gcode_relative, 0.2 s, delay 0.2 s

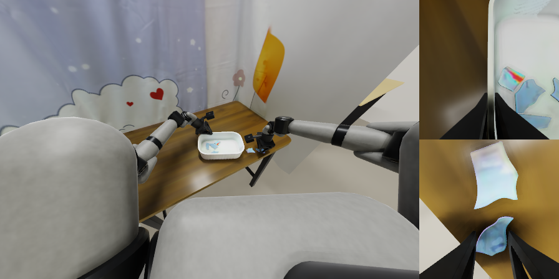R 486 -247 13, -2 0 -100, 100 -4 -2, 33. L 585 40 65, 1 -71 -71, -100 -1 0, 7. Base. Camera 66 56 549, 69 -1 -72, -3 -100 -1

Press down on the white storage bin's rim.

T1 G91 G1 X1.6 Y-0.2 Z-0.6 A-0.1 B-0.4 C0.1 S43.4
T2 G91 G1 X0.0 Y0.0 Z0.0 A0.0 B0.0 C0.0 S2.9
